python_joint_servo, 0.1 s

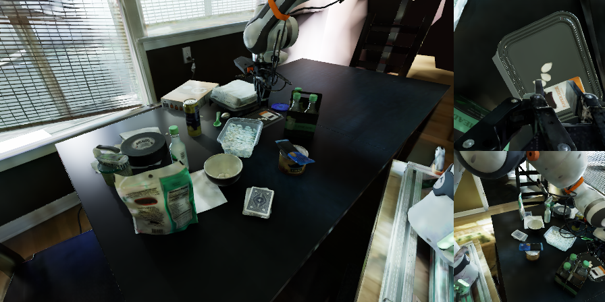R joints -23 40 -2 -95 1 135 105, 625 -278 91, -1 0 -100, 79 -62 0, 30. Camera 192 502 480, 51 -63 -59, -79 -61 -4
arm.servo_j([-0.396, 0.695, -0.026, -1.659, 0.017, 2.351, 1.825])
arm.gripper.move(0.030)

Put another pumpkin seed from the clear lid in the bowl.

arm.servo_j([-0.392, 0.722, -0.030, -1.651, 0.023, 2.371, 1.860])
arm.gripper.move(0.031)
